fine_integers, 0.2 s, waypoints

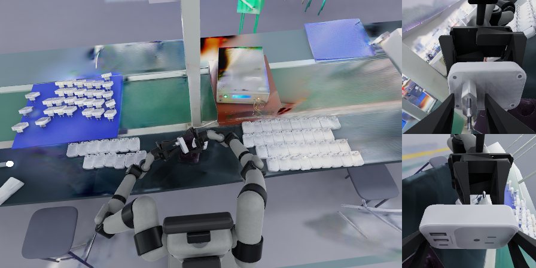R 487 52 186, -17 95 -28, 66 32 68, 82. L 487 90 197, 43 -90 0, -66 -32 -68, 34. Camera -138 -11 1255, 54 -2 -84, -7 -100 -2
48750,5246,18650,-6432,-20407,-14267,8175,48684,9048,19735,12164,-16509,20170,3370

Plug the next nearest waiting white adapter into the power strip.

48777,5241,18656,-6435,-20404,-14267,4075,48546,9178,19661,12090,-16493,20211,3462
